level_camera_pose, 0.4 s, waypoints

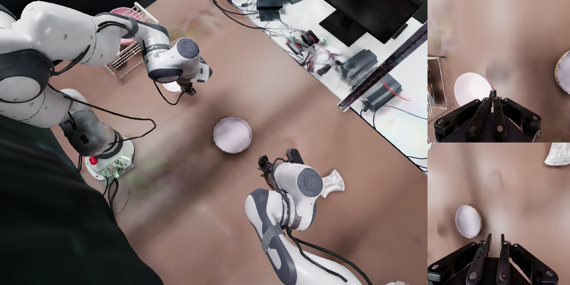R 192 905 184, -14 95 27, 41 31 -86, 26. L -135 913 562, -16 97 19, 64 25 -72, 4. Camera 1053, 0 95 32, 100 0 0
R548726296486595527541531414026 L466728391484597519564525428004

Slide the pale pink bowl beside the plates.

L497738373484597519564525428000
